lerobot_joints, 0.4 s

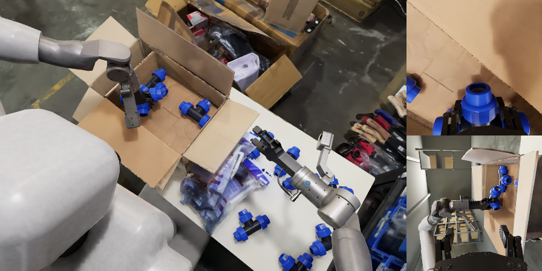R joints 32 87 -55 -105 140 47 29, 380 -184 430, 31 94 -14, 1 -16 -99, 72. L joints -115 52 135 -114 -7 3 -61, 350 222 252, 1 -2 -100, -63 78 -2, 55. Camera 108 -176 1058, 30 18 -94, 50 -86 0
{"right_j1.pos": 32.0, "right_j2.pos": 87.3, "right_j3.pos": -55.1, "right_j4.pos": -104.6, "right_j5.pos": 139.9, "right_j6.pos": 47.3, "right_j7.pos": 29.5, "right_grip.pos": 99, "left_j1.pos": -114.8, "left_j2.pos": 51.9, "left_j3.pos": 134.7, "left_j4.pos": -113.5, "left_j5.pos": -7.0, "left_j6.pos": 3.0, "left_j7.pos": -61.2, "left_grip.pos": 76}

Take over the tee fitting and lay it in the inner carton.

{"right_j1.pos": 31.6, "right_j2.pos": 86.4, "right_j3.pos": -60.2, "right_j4.pos": -100.9, "right_j5.pos": 137.6, "right_j6.pos": 41.3, "right_j7.pos": 14.0, "right_grip.pos": 100, "left_j1.pos": -114.8, "left_j2.pos": 51.9, "left_j3.pos": 134.7, "left_j4.pos": -113.5, "left_j5.pos": -7.0, "left_j6.pos": 3.0, "left_j7.pos": -61.2, "left_grip.pos": 20}
